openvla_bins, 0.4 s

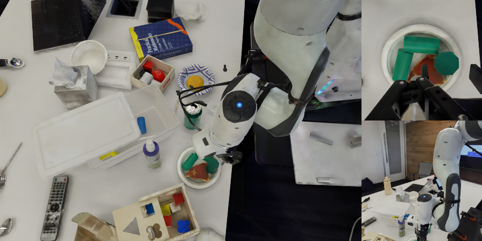R 109 121 836, -3 44 90, 92 36 -14, 59. Camera 894, 0 -45 -89

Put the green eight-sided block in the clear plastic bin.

128 130 129 128 128 128 169
